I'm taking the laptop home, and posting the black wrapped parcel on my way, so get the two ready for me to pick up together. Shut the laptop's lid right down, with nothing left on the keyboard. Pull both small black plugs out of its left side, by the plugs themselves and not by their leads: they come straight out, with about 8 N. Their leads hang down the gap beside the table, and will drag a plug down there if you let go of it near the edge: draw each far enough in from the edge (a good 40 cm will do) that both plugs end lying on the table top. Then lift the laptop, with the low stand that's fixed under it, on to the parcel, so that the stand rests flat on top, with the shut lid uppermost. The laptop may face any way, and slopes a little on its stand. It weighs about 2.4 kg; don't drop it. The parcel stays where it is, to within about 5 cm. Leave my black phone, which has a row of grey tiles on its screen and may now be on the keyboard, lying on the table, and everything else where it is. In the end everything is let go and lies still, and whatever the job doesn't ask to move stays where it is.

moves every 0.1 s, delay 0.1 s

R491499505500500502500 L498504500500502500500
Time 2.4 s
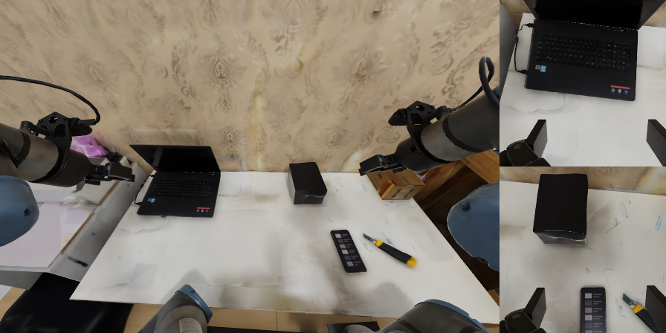C544 R586592334499590544600498506088 L404586326498587549600498507088

R482499509499500503500 L495508501499505501500
R463498518499501506488 L491515501498508502500
R452496524499501508488 L489519502498511502500
R439496531498501511478 L486525502498514502492
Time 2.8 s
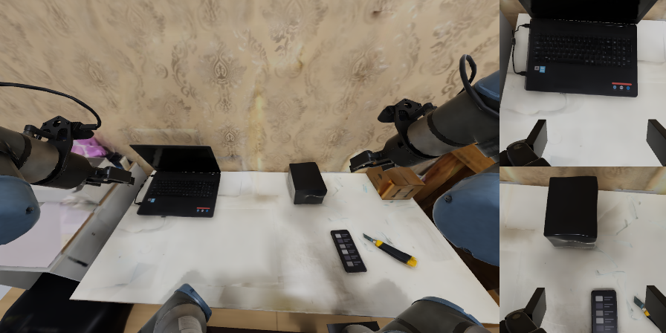C544 R577592338495590544600503505082 L402589326500588548600500500088

R435495533498501512489 L484528502497516503492
R431496534498501512480 L481533502496519504488
R432495534498501512489 L479536503496520504495
R432495534498501512480 L477538503496522504490
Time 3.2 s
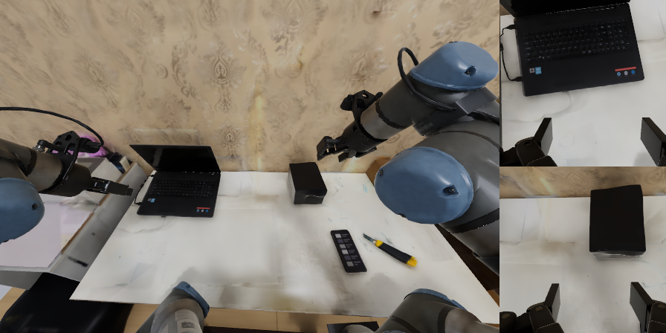C544 R554591350483589541598518503061 L396600327506590544598504478077

R432495534498501512489 L478537503496521503495
R431496534498501511480 L478537502496522504490
R431496534498501511490 L478537502496521504495
R431497534498501510482 L477538502497522504490
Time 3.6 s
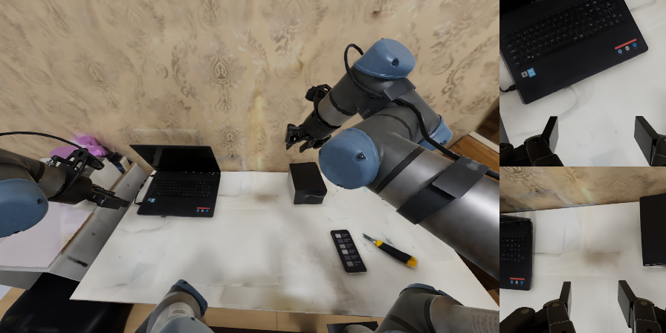C544 R529589362470587539595532501040 L388614328513592537588506452067

R432498534498500510491 L477537503496521504495
R432500534498500509485 L477538503496521504490
R432502534498500509493 L478538503496521504495
R432503533499501507488 L479538502496522504491
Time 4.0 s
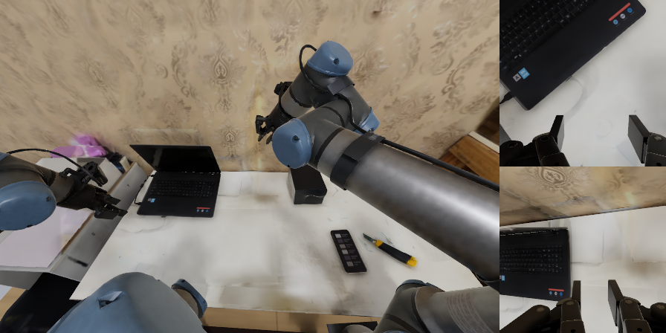C544 R504589375460584537590543500024 L380627329517594528571507430057

R432504534499501507494 L479537502496522504495
R432505534499501506490 L479537502496522504491
R432506534499500505495 L478536503497521504495
R432507533499500504493 L479533503497519504491
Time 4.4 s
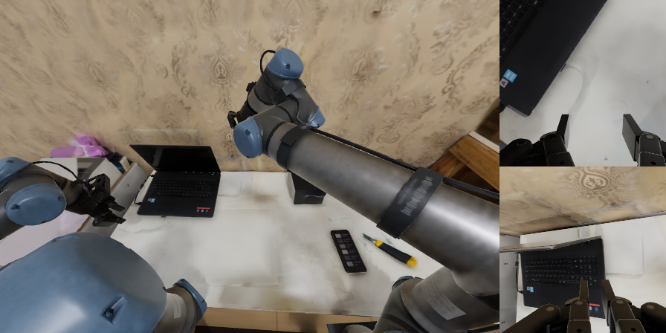C544 R480590387453580537586551498013 L372641329519596518549506413048

R432509534499500504500 L481530503497518503500
R433510534499501504494 L486524502497514502494
R433509533499500504500 L488519502498512502500
R435512532499500504494 L491513502499508502500
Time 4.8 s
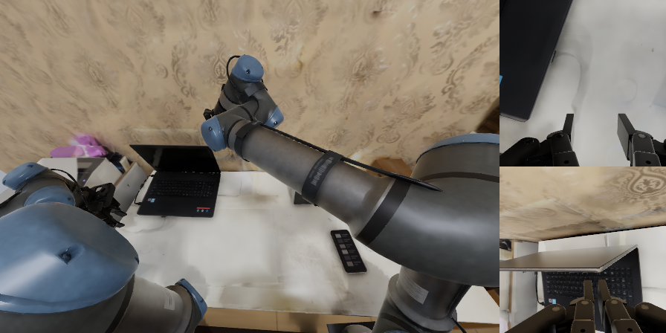C544 R455594399450578536583555497006 L366652330519598510529504405041

R438516532499500503500 L493511502499507502500
R453530527 L496506501499503501500
R467540522500500502500 L498502501
R485549515 L499499500
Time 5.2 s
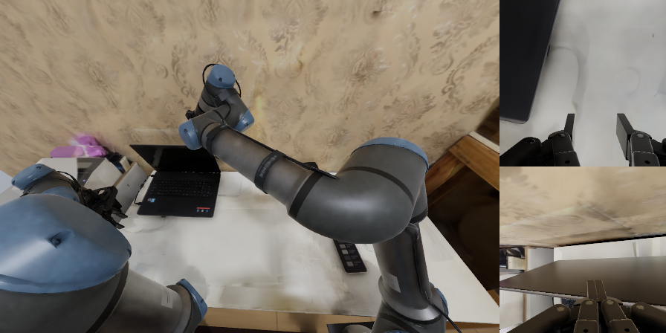C544 R435601410447577536581558496002 L363655331518598508522504403040

R493549511 L500500500
R500540508
R501530506
R500515503
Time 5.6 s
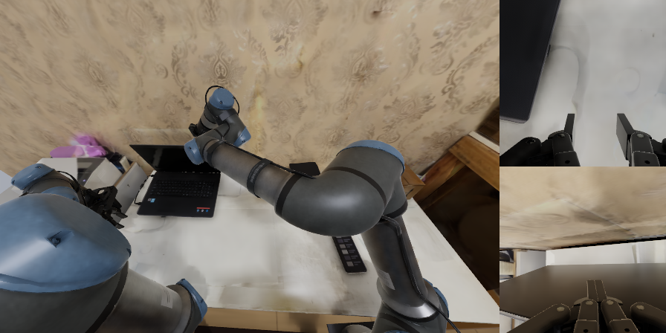C544 R432617414446576536581559497002 L363655331518598508523503403040

R500508501
hold
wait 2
R500503494
R500506487
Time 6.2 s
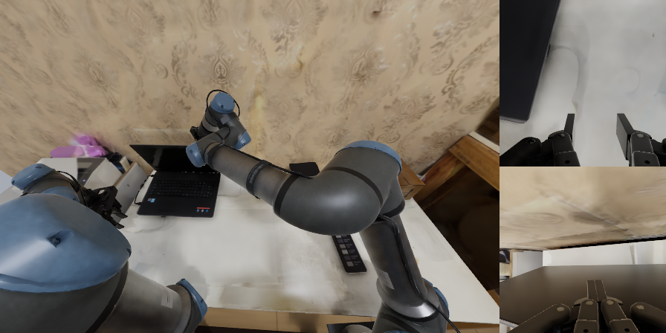C544 R432620415446576536581559496002 L363655331518598508523503403040

R500511475
R499512468
R498516459498499500498
R497517456496497501498
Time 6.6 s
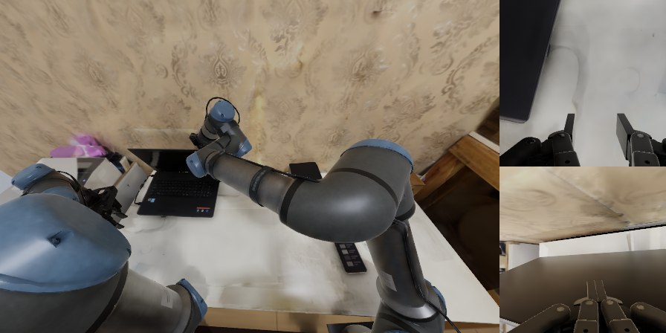C544 R432624406446576535581559496002 L363655331518598508523503403040

R496519454492494503498
R495520454490492505498
R496525457488490506498 L498500505500502500500
R496529460488490506498 L495501509
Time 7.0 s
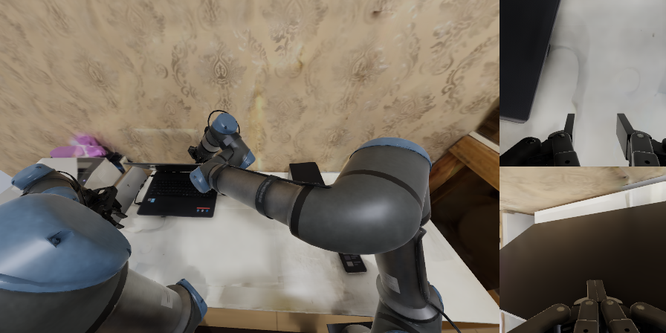C544 R431632390441577523579561496002 L363655331518598508522503403040

R498537471488490506498 L491502518500505501500
R498544480489491505498 L489503522499506501500
R500549490489490505498 L485504531499509502500
R499549493489489505498 L482505535498509502500
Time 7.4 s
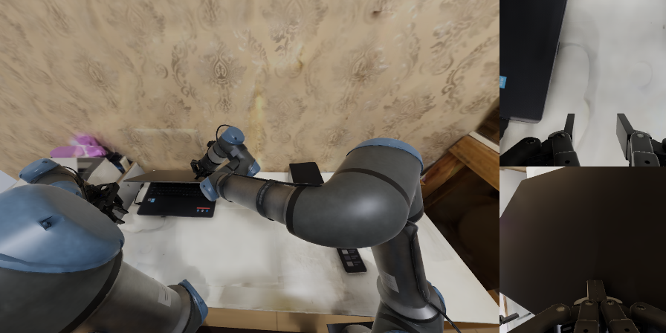C544 R430646379434575504575567496001 L360656337517598506516503401040

R500550495488489505498 L480507541498510502500
R499548495489489505498 L479508542498510502500
R500546494490490505498 L479512542498509501500
R500543495492492504498 L480514541499508501500
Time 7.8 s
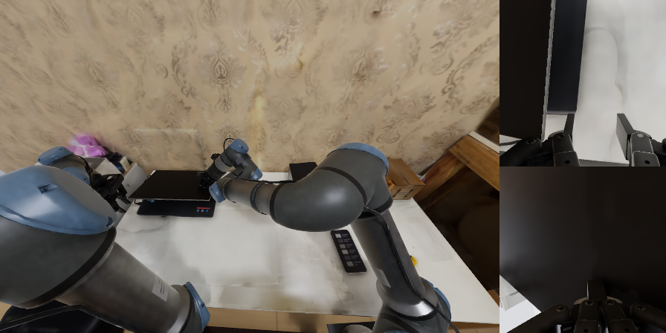C544 R429663377430569484571571497001 L353659352515599502504501400040

R500532496495496502498 L482518538499505501500
R500523498 L484519534500503501500
R500513499 L486518527
R500511499 L488515523
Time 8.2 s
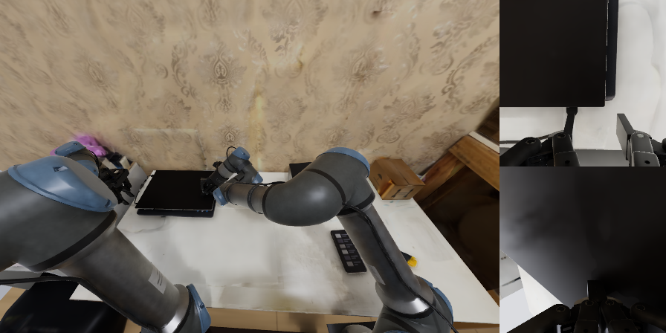C544 R429674376429566476569573496001 L346665365514599500498500400040

R500509500 L492511516
R500509500 L495508512
R500506500 L498504505
R500505500 L499502503
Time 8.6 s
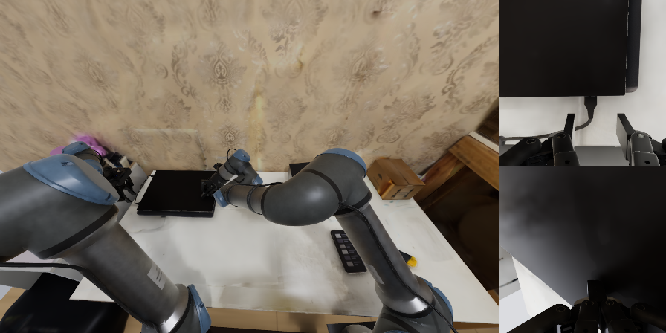C544 R429677376429566476568573496001 L344669370514599500498500400040

R500500500 L500500500
R500500500
R500495499
R499495500
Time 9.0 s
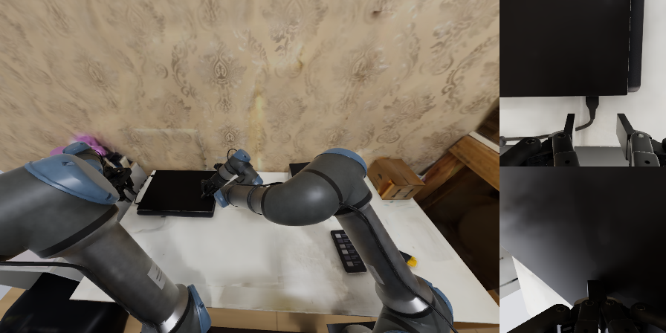C544 R430677376429566476569573496001 L344669371514599500498500400040

R500496499
R499497500
R499498500
R499498500
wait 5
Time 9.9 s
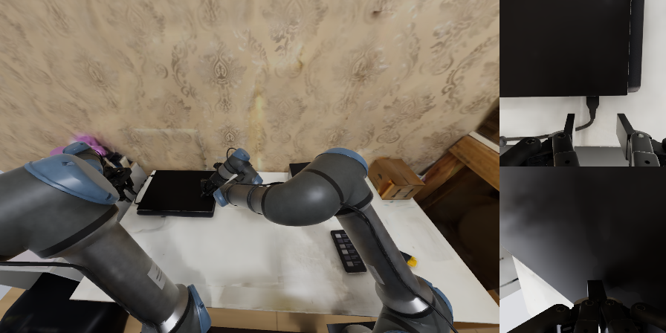C544 R429676376429566476569572496001 L344669371514599500498500400040

R500501500 L501508500
R500502500 L501516500
R500503500 L502525500
R500504500 L503528500
R500505499 L504526500
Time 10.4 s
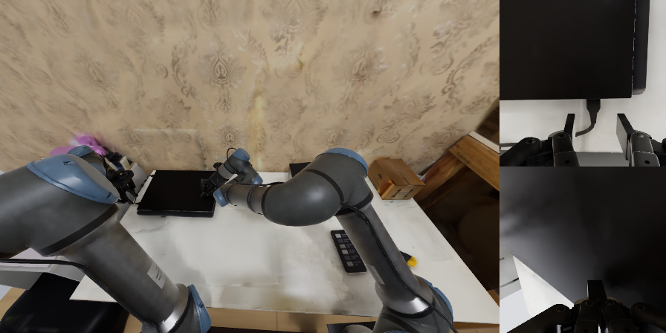C544 R429675376429566476569573496001 L344675370514599500498500400040

R501504499 L504522501
R501503499 L504518501
R501503500 L504516501
R500502500 L503510500499500500483
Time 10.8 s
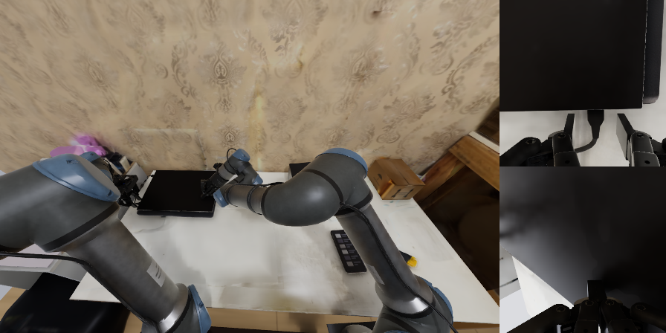C544 R429676375429566476569573496001 L345682371514599500498500400040

R500502500 L502505500499500500483
L501502500499500500469
L500501500500500500484
L500501500500500500478
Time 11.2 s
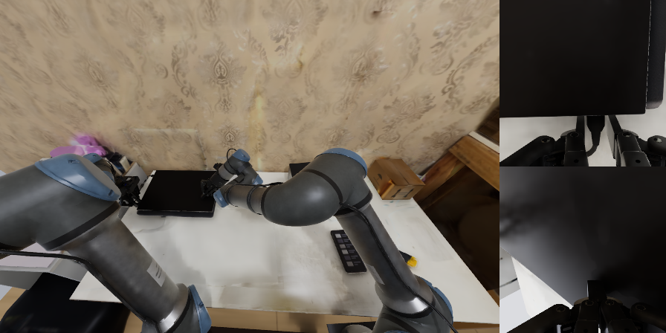C544 R429677375429566476569572496001 L345683371514599500498500400019

L500501500500500500485
L498501500500500500485
L495501500500500500485
L491501500
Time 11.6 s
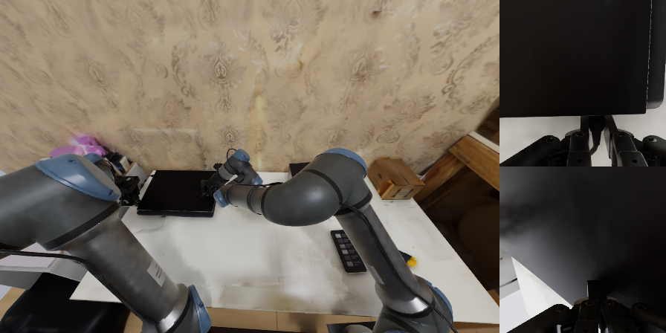C544 R429677375429566476569572496001 L345683371514599500498500400016

L488501500
L486501501
L484501500
L488500500
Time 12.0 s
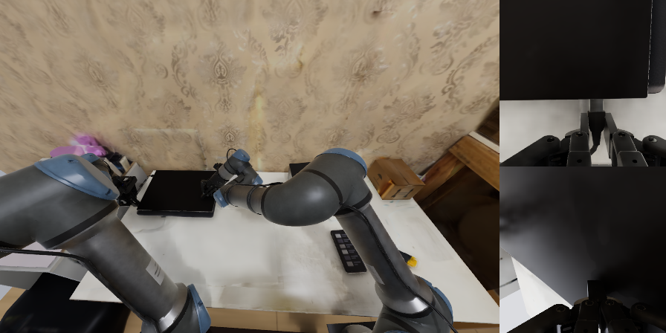C544 R429677375429566476569572496001 L341684371514599500498500400016

L495500499
hold
hold
hold
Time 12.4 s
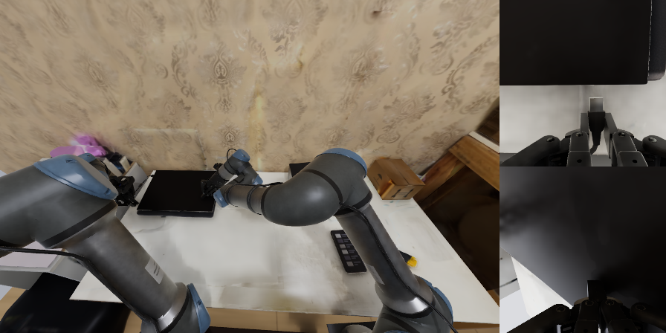C544 R429677375429566476569572496001 L339684371514599500498500400016

hold
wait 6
L499499490
L499498480
L497496460
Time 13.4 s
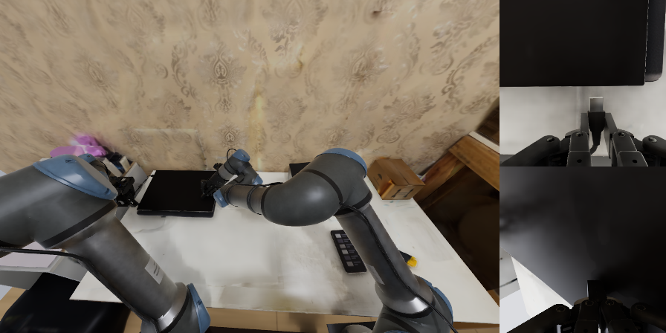C544 R429677375429566476569572496001 L339684369514599499498500400016

L496494448
L495492435
L496492431
L502492429500500499490
